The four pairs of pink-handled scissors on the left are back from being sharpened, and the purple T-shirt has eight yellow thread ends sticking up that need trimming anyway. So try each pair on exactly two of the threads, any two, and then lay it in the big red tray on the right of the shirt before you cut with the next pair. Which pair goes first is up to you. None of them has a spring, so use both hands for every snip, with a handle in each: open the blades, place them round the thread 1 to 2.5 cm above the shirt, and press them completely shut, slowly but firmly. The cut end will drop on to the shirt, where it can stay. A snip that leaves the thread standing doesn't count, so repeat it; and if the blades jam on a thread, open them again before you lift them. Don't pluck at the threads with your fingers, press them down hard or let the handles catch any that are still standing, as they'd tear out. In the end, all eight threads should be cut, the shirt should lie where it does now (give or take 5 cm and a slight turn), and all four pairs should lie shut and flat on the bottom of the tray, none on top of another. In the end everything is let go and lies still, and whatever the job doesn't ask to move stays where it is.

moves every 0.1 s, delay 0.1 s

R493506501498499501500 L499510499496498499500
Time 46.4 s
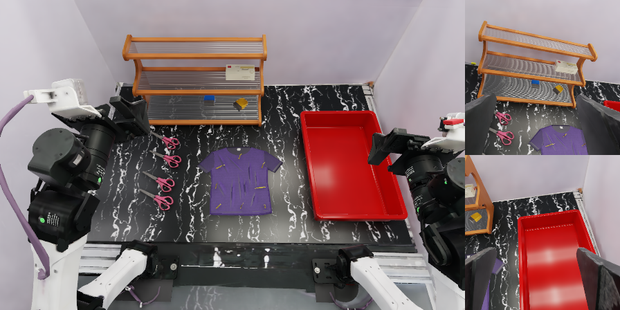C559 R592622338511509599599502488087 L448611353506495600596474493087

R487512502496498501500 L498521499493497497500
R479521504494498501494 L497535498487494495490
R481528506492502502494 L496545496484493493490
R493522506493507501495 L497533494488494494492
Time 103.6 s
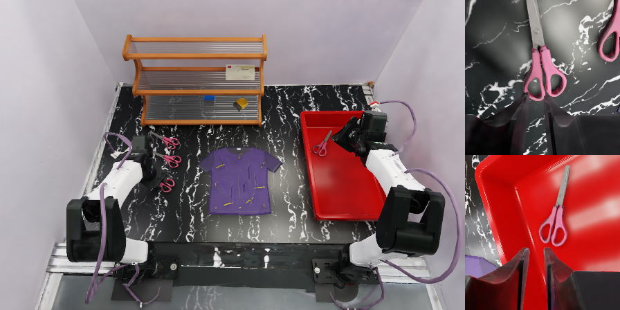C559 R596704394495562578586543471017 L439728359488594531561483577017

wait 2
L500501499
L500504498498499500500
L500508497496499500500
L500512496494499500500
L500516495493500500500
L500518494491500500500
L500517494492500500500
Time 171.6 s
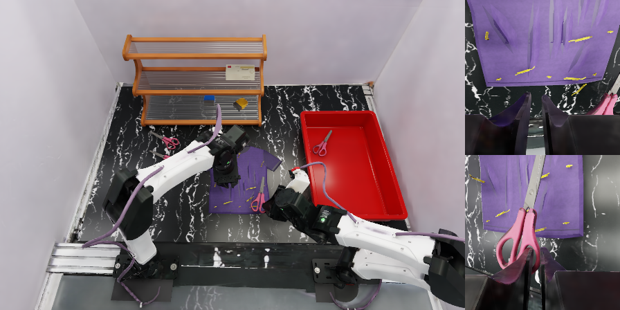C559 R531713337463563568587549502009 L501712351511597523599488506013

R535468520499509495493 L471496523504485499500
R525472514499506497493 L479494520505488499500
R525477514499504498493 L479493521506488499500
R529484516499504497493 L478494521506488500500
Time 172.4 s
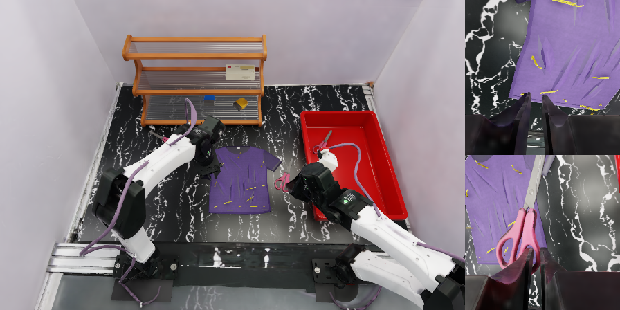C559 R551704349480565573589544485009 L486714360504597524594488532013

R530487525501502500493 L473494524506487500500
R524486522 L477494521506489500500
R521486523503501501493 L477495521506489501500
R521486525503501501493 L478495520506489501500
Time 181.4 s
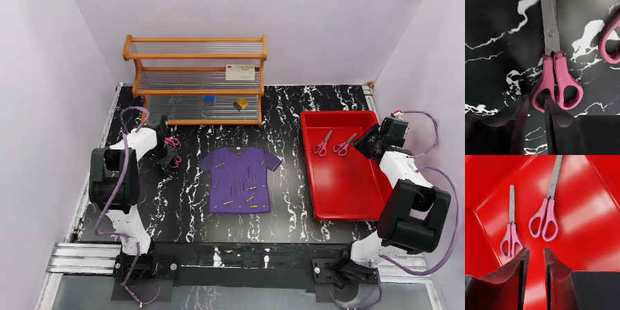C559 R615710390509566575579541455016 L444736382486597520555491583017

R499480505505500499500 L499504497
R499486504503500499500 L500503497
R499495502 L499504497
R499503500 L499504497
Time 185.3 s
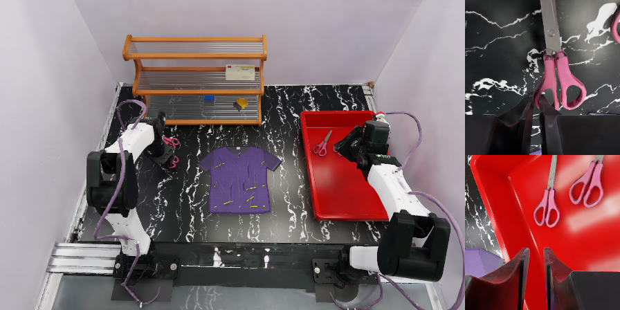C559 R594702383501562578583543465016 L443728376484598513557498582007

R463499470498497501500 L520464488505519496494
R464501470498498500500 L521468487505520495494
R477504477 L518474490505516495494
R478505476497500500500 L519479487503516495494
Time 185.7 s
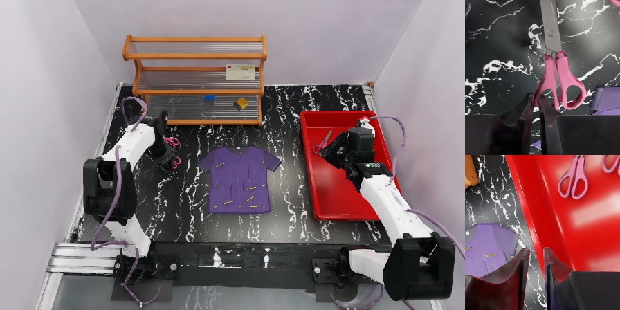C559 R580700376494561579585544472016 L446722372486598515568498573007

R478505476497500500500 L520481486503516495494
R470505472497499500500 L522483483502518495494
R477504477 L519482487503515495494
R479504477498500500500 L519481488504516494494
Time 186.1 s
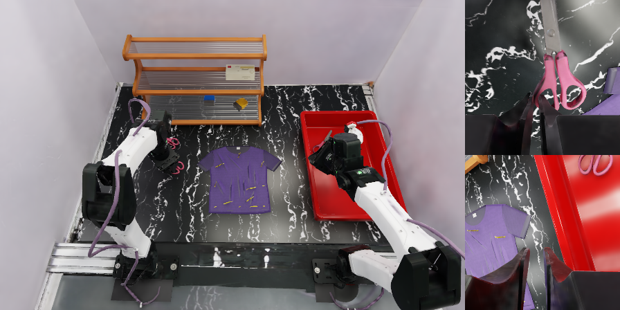C559 R569700370490562578586544476016 L449722368488598514577500564007

R480505477497501500500 L519482487504516494494
R472505473497500499500 L521483483504518494494
R479505478 L519482488504515494494
R482504479498501499505 L520482489504515494494
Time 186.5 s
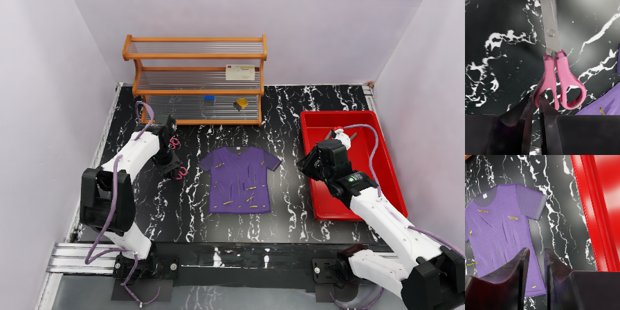C559 R559699364485563577587545480016 L452721363491599514584500555007

R482503480498502499505 L519483489504516494494
R473502476499500499500 L521484484503518494494
R480501481 L519484487503515494494
R482499483500501500500 L519483487504515493494
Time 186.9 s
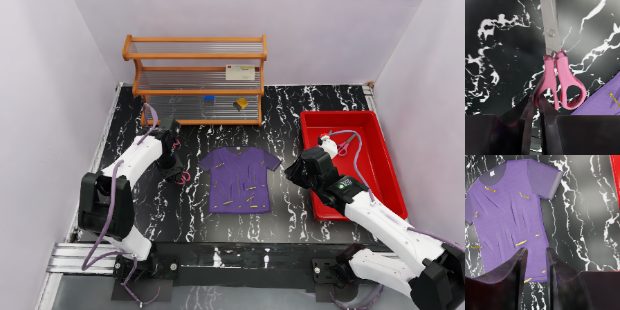C559 R549700357482564575588544484021 L455721358493599514590500544007

R481498485500502500500 L519484486503516493494
R472498481500501500500 L521485482503518493494
R478498486 L519484488503515493494
R479497488500502500500 L520485487503515493494
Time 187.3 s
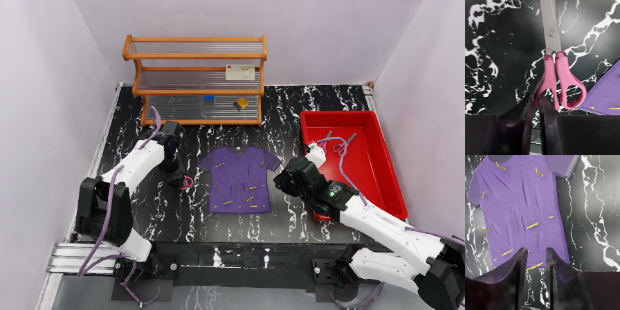C559 R540701351478565573588545487021 L458720354496599513594499533007

R478497488501502500500 L519486486503516494494
R470497484501500500500 L521487482502518494494
R477498488 L518486486503515494494
R479498489501502500500 L518486486502515493494
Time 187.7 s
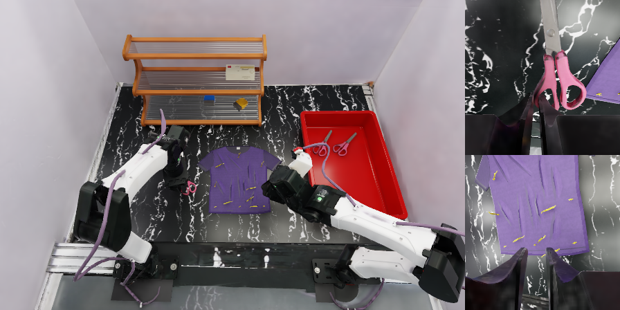C559 R530701345474565572589545491021 L461720350498599512598499521007

R478498489501502500500 L518487485502515493494
R469498484502500500500 L521488481501518493494
R477499488 L519488485502515493494
R478499490502501499500 L519488485502515493494
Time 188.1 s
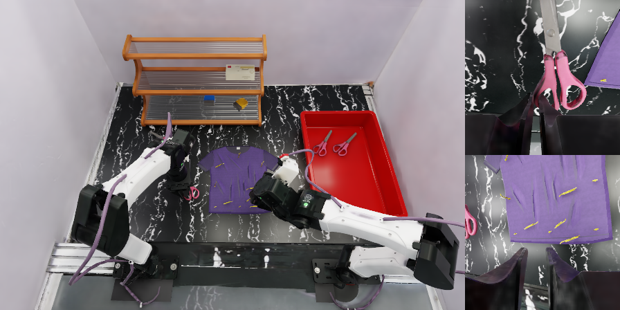C559 R520702340471565570589546494021 L464721345500599511600499509007

R476498490502501500500 L519488484501515493494
R467497486502500500500 L521489481501517492494
R476498488 L519488485501514492494
R478499490502501500500 L518489484501514492494
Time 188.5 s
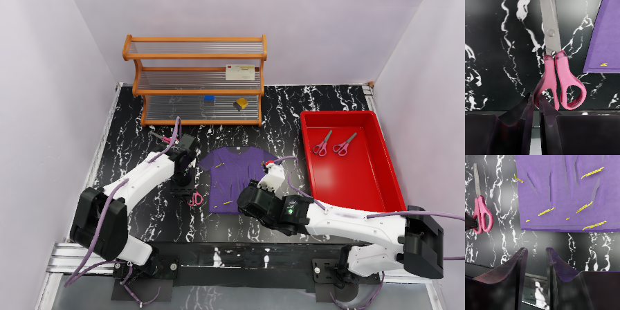C559 R510703334468565569589546498021 L467721341502600510600498497007

R477499490502501500500 L518490485501514492494
R470500487502500500500 L519491482501516493494
R466504487501498500500 L520491482501516492494
R471506492 L520490484501515492494
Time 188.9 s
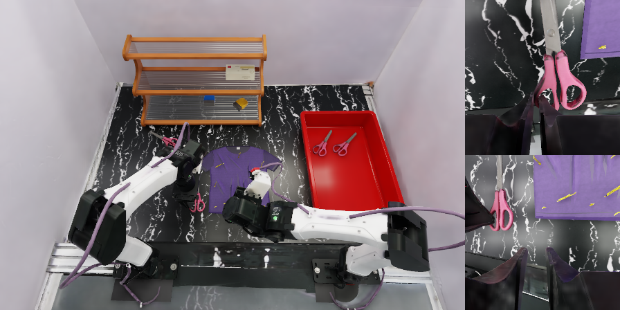C559 R501705329465565567588547500021 L469722336503600508599498486007

R476506498502501500500 L518490486501513492494
R483501501503501501500 L516490491501510492494
R486500504503501502500 L515490492501509492494
R488500507503502502500 L514490492501509492494
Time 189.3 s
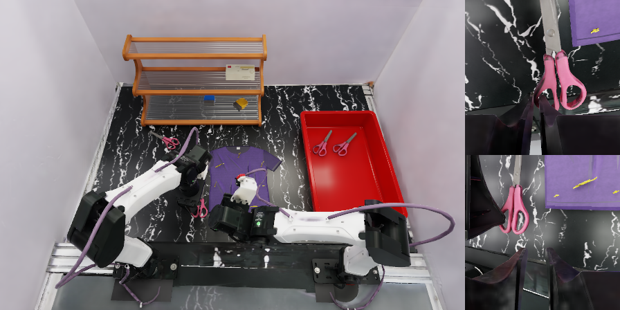C559 R494709326465567565589545502021 L471722333504600506597497477007

R487502509503502502500 L515490492501509492494
R488503509503502501500 L515490492501508492494
R491501508503502501500 L514489494502507492494
R492499509503502501500 L514489495502506492494
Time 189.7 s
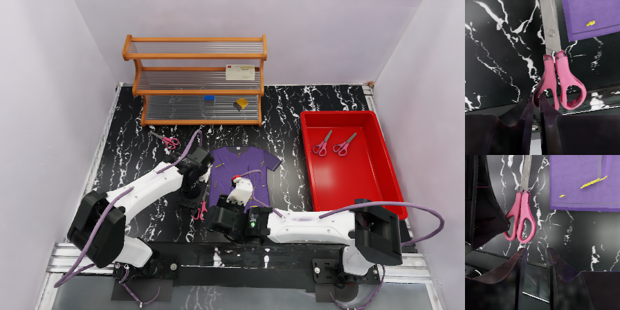C559 R490712327464567565589546502021 L472723331504600505596497472007

R492498510503502502500 L514489495502507491494
R493499510503502501500 L514489495502507491494
R494500510503502501500 L514489495502506491494
R496498509503501500500 L514489497502505491494
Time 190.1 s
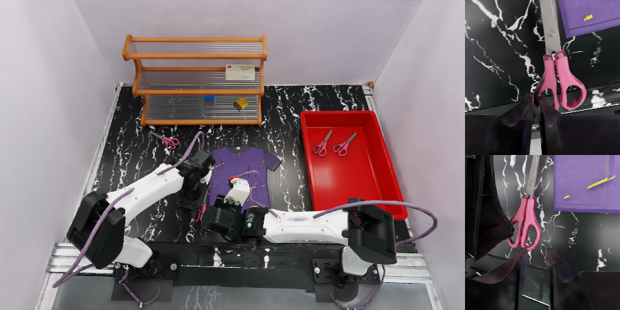C559 R488713327464566566588547502021 L472723329505600504595497470007

R498496508503501500500 L514489498502505492494
R499495508503501500500 L513489499502504492494
R500495508503502500500 L513489499502504492494
R500495508503501500500 L512489500502504492494
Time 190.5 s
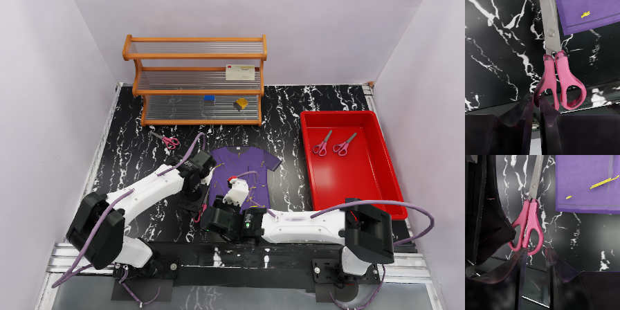C559 R487714327463566566588547502021 L473723329505600504595497469007

R501495508503501499500 L511489500502503492494
R501496507503501499500 L509491501502502494494
R501496506 L507494502501501496494
R501499503 L505497503
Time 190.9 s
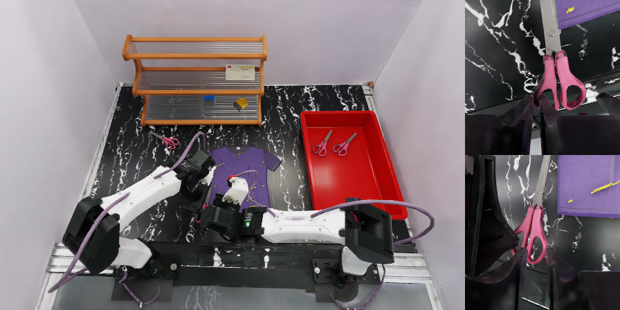C559 R487712329463565567588547503021 L475721328511599505594491466007

R501501502 L503498504
L502499504
L501500503
hold
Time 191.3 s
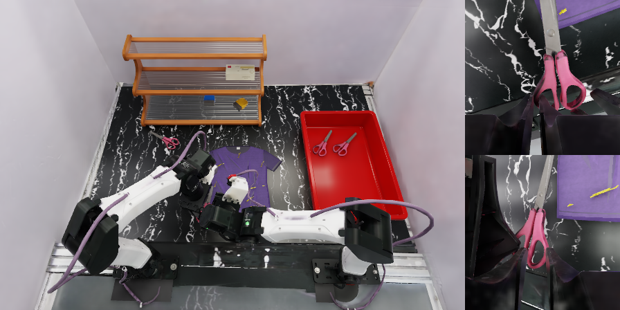C559 R487712329464564568588547503021 L476720329513599506593490465007

hold
hold
L499502500
hold
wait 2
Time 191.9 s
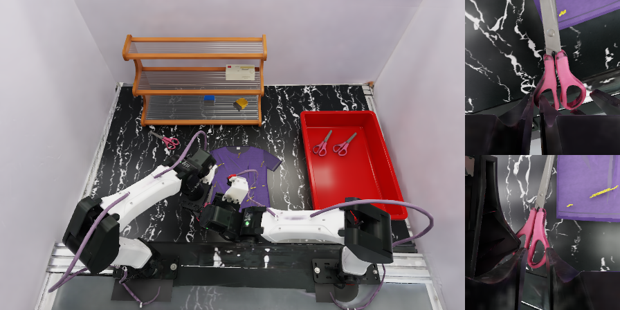C559 R487712330464564568589546503021 L476720329513599505593490465007

hold
R501500500
R502501500499501500500
R502504500
R503506500499501499500
R503509500499501498500
R503513500499501497500
R503515500498501496500
R503514500498501496500
R503510500
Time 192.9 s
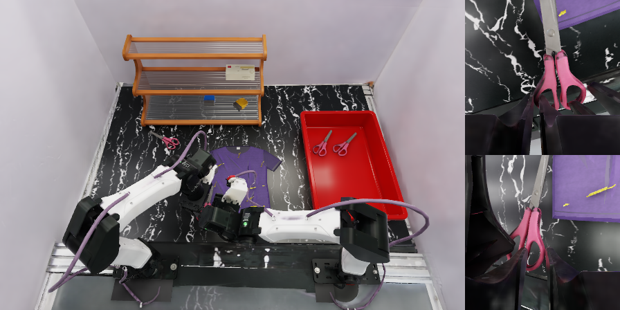C559 R488715330466565568590544502021 L476720329513599505593490465007

R502508501
R502508501499501498500
R501508502
R500508502
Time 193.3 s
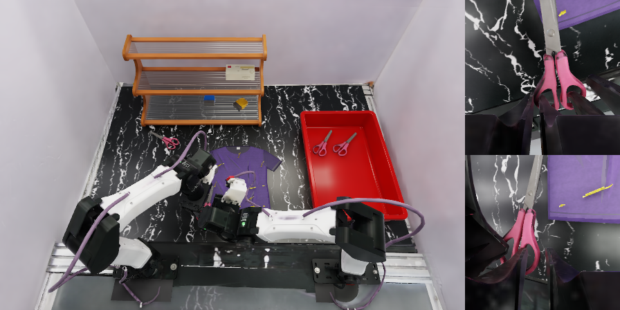C559 R488717330468566567591542502021 L476720329513599505593490465007

R500504501
R500502501
hold
hold
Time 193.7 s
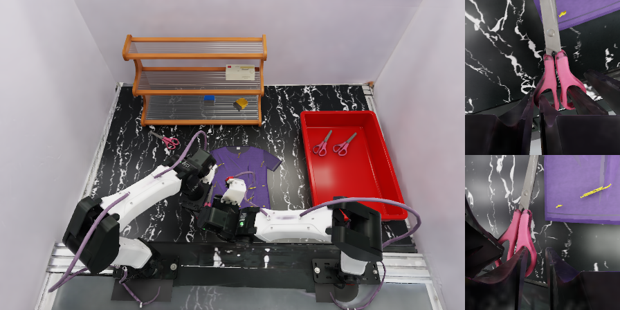C559 R488719330469567567591541502021 L476720329513599506593490465007

R500501500499500500480
R500500500499500500480
R501501500499500500487
R501501500499500500491
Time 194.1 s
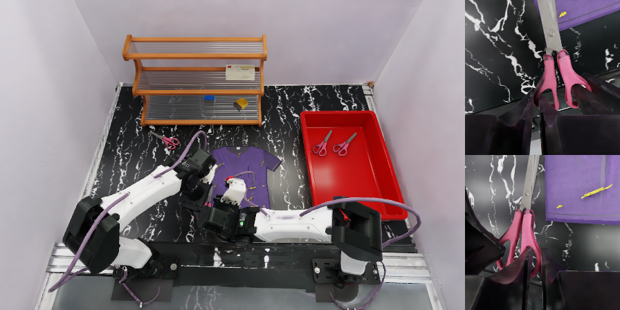C559 R488719330468567567591541502010 L476720329513599506593490465007

R501501500499500500491
R501501500499500500491
L499500500500500500514
L498500500500500501508
L498502500499500501507
R500501498 L498503499
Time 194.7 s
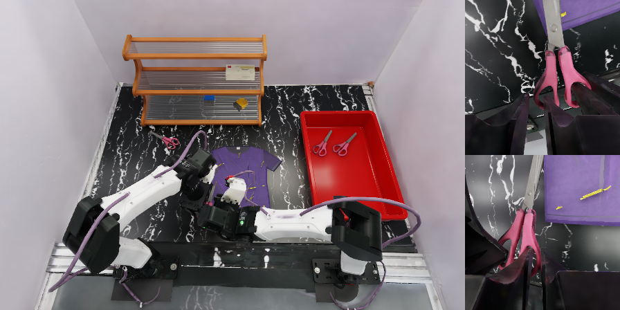C559 R488719331469567567591541501010 L476720329513599506593490466016

R499501496 L498504499497500502500
R499500497 L498505498497500502500
R500500497 L499504498498500501500
L499502499499499498500
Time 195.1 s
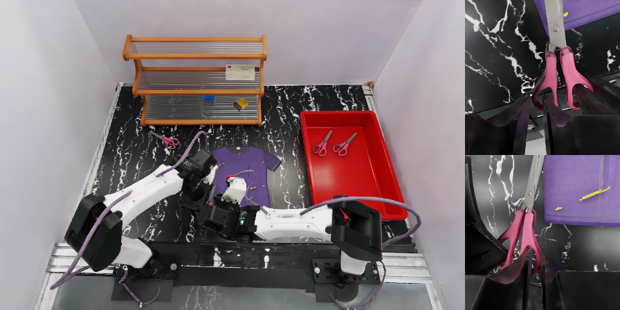C559 R488719331469567567591541501010 L476721329511599504593491466015

L500501500501498496500
L500500501502497493500
L502499501503497491500
L503496502504496489500
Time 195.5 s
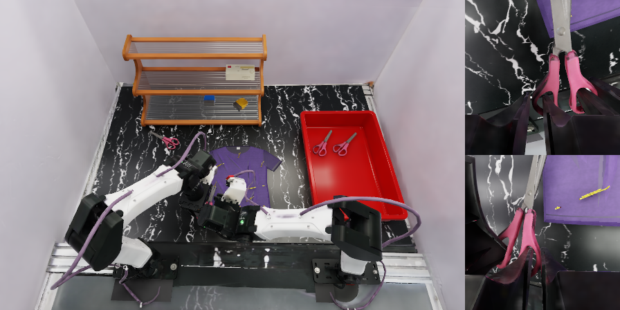C559 R488719331469568567591541501010 L476722329513599505594490467015

L504496501503498491500
L504496501502498493500
L504497501501499495500
L504497501501500496500
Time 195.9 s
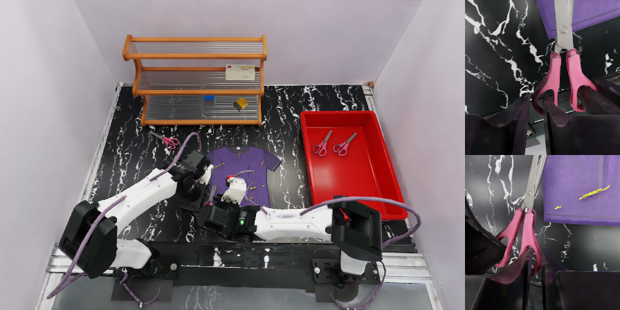C559 R488719331469568567591541501010 L476722329517598507594486469015

L503497501501500496500
L503497501501500496500
L503498501501500497500
L502498501
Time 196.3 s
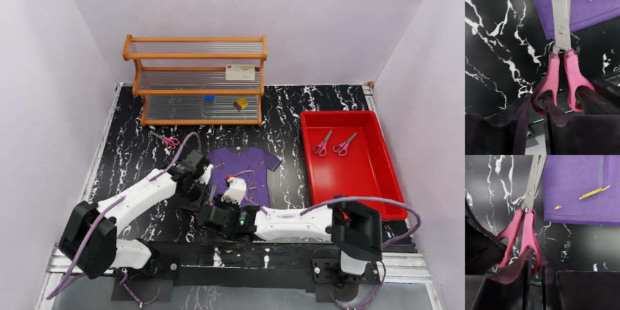C559 R488719331469568567591541501010 L476722329519598507594484470015

L502499501
hold
hold
hold
L500500500500500500485
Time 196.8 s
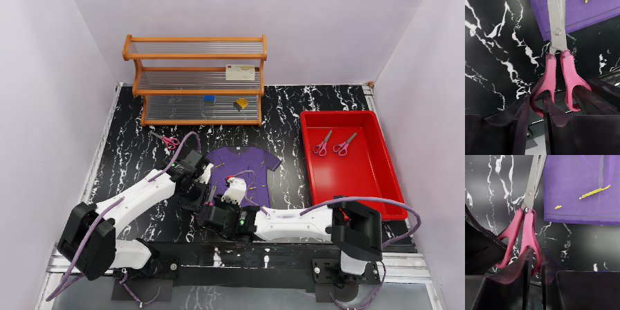C559 R488719331469568567591541501010 L477721329521598508594483469015

L500500500500500500485
L500500500500500500492
L500500500500500500493
L500500500500500500493
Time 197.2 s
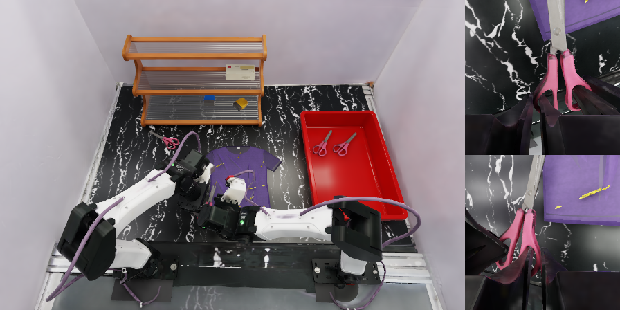C559 R488719331469568567591541501010 L477721329521597508594482469008

L500500500500500500493
R501501501500499500492 L499501501500501500493
R501502501500497501492 L498502501501503500493
R502504501501495502492 L497504502501505500493
R503505501501493502492 L496505503501507499493
R503506501501490502492 L495506504501509499493
R503507501500487502492 L494508504501511499493
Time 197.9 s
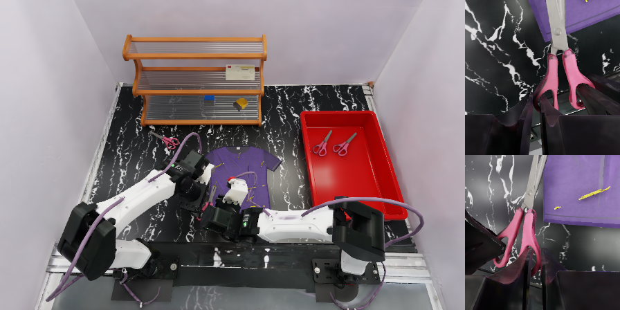C559 R489720331466566567590543504010 L476722330522597508592482465008

R504509502500485502492 L493509505501513500493
R504511502500484502492 L493511506501514500493
R503511502500484502492 L493511506501514500493
R503512501500484502492 L493512505501514500493
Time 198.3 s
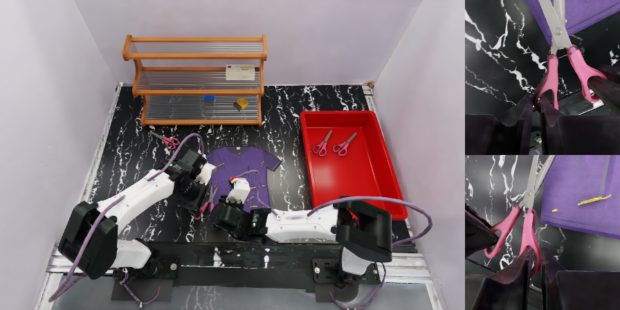C559 R490722332456563564588545515010 L475724331524597507588482455008

R502510500500486501492 L493510504501513501493
R502509500500487501492 L494509504501512501493
R502507500499489501492 L495507503501510501493
R502506500499490500492 L496507502500509501493
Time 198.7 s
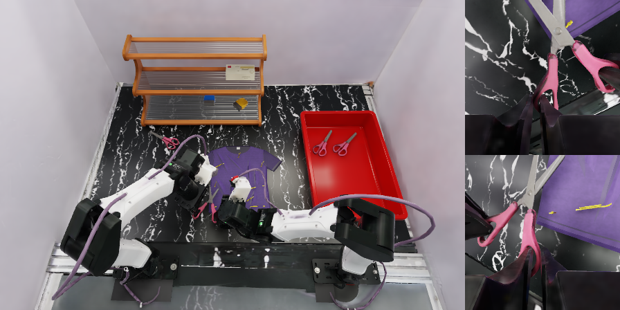C559 R491724332449561561585547525010 L473726333525597506583482446008

R502505500498492500492 L497506502500507501493
R501504500498494499492 L499505502499505500493
R502504502498495499492 L500504504499503500493
R502503504498496500492 L500504506498503500493
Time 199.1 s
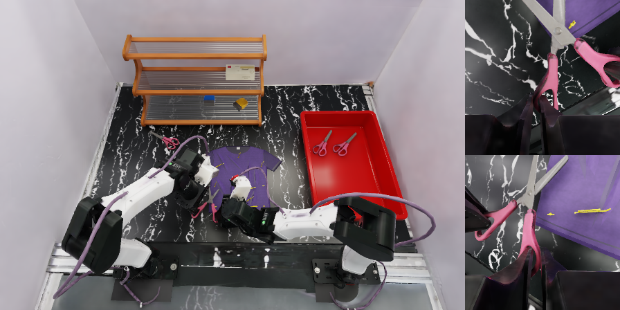C559 R491725333446560559583547528010 L473727333525597506580483442008

R502503508498496500492 L501504510
R502503512498496500492 L502503513
R502501515499497501492 L502501516
R501501515 L501500516
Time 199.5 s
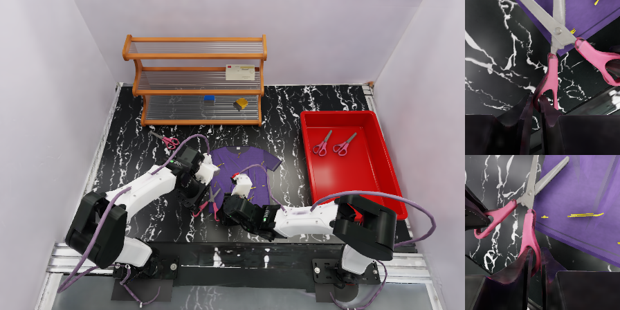C559 R493726335446562557584547529010 L474728335527596504579481441008

R499500513 L500500514
R498501512 L499500513
R498501511 L498500512
R497501511 L498500511
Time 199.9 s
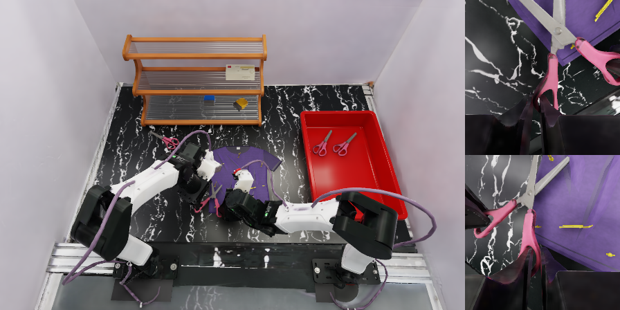C559 R494726338446562557584547529010 L475728339527596504578481441008

R496502509 L498501510
R496502509 L497501509
R495502507 L497501507
R495501506 L497500506
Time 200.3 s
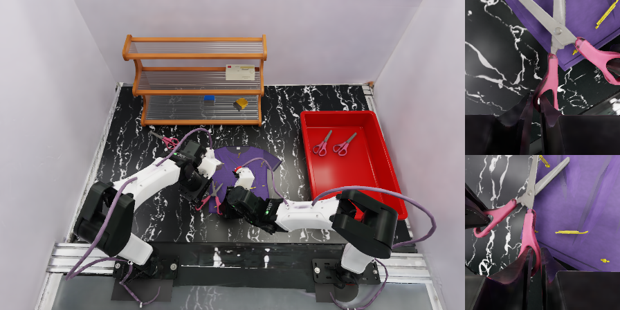C559 R494726340445562557583547529010 L475728340527596504578480440008

R495501505 L496500505
R495501505 L496500505
R495501505 L497500505
R495501504 L497500504
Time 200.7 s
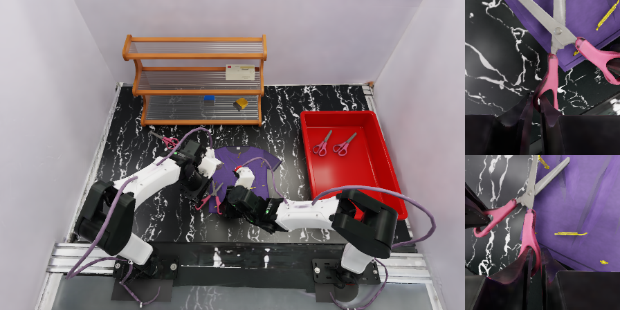C559 R494726340445562557583547529010 L475728341527596504578480440008

R495501503 L496500502
R495500501 L497500501
R496499500 L498499500
R498499499
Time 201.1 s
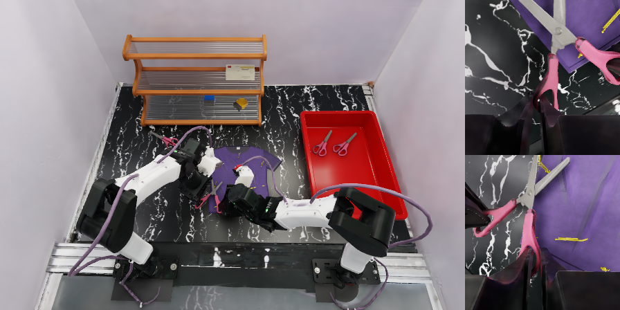C559 R494726341444561556582548530010 L475728342526597504579481441008

hold
hold
hold
R499500499500502499492 L501500499500498500493
R498500500500505499492 L501500499500496500493
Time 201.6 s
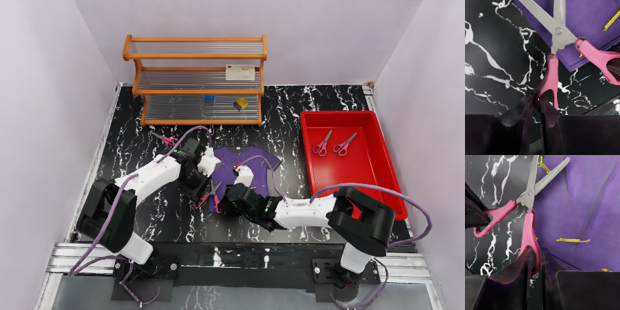C559 R493726341444561556582549530010 L474728342525597504579481441008

R496500499500509499492 L502499497500492501493
R496500500500512499492 L502499496500489501493
R496499499500515499492 L504499494501486501493
R496499498500515499492 L505499493501485501493
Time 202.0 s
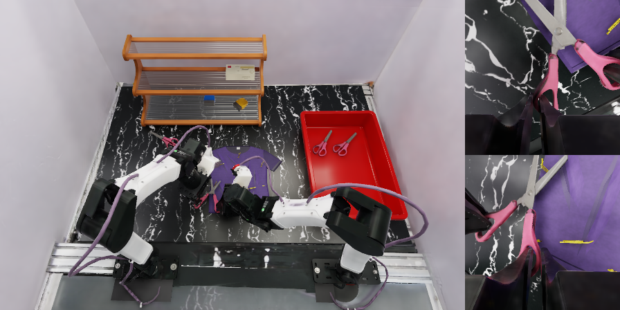C559 R492726342448562558584548525010 L474728342523597505582483446008

R497499497500516498492 L506499492501484501493
R497500497500516498492 L507500493501484500493
R498501498500516498492 L507501493501484500493
R498501498501516498492 L508501493502485499493
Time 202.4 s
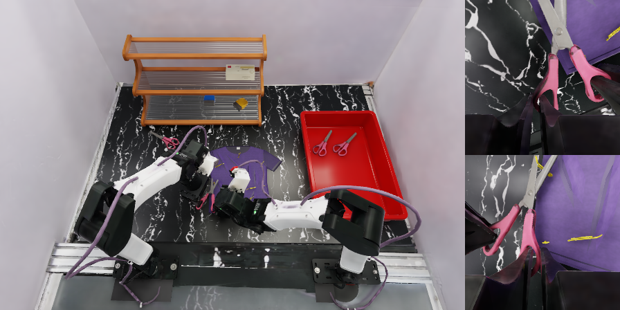C559 R490726341456563564587546514010 L475728341519598508589486457008

R499501498501516498492 L509500493502485499493
R499500499501517498492 L509500494502485499493
R500500500501514499492 L510500495502488499493
R501500500501511499492 L510500496502491498493
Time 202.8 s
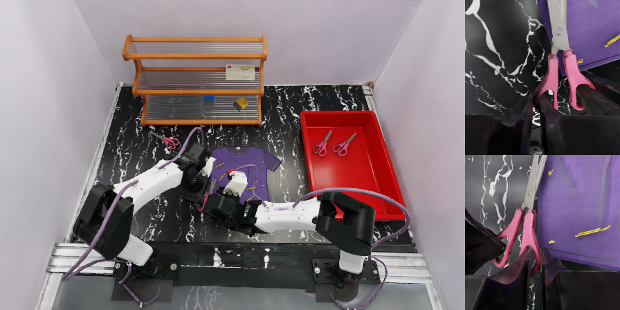C559 R488726341465564568589545503010 L476728340516598511594489468008

R503501500501507499492 L508500497502495497493
R503500500501505499492 L507500497502497497493
R503500500502504500492 L505500498502498497493
R504500500502504500492 L505500498502499497493
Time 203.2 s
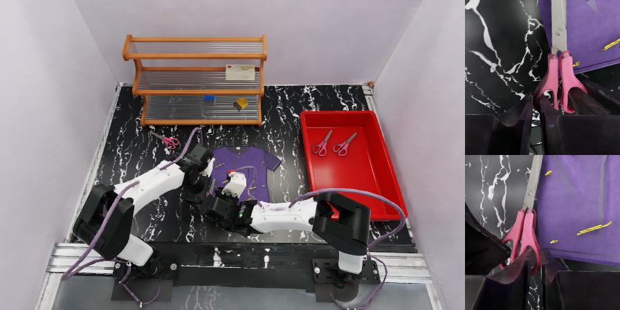C559 R487726341469565570590544499010 L477728339514598512596489473008

R503501500502504500492 L505500498502500497493
R503501500502503500492 L505500498502500497493
R503500502501503501492 L504500499
R502500502 L503500500
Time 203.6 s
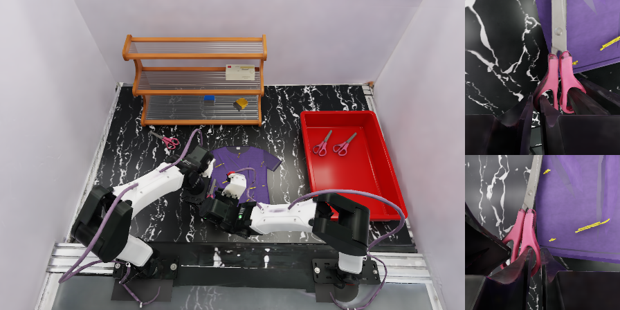C559 R488726340471564571590543499010 L477728339515598513596489473008

R502500502 L502500501
R501500502
R501501502
hold
